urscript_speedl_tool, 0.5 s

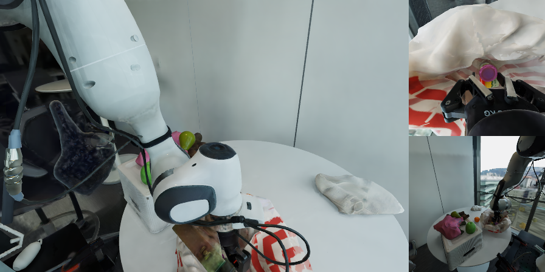R 16 532 329, 1 100 -1, -63 1 78, 66. Camera 596, -3 43 90, 100 8 0

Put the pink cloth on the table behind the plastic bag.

speedl(in_tool([0.001, 0.001, -0.195, 0.00, 0.00, 0.00]), a=5)
rq_move(64)
